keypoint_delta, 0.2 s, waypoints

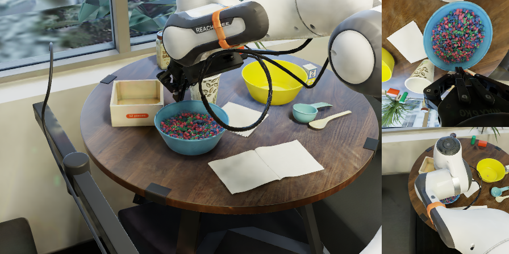R -29 649 1114, -16 96 24, -83 0 -56, 6. Camera 759, 0 55 83, 100 0 0

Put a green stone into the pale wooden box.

R497498502495500498504500504
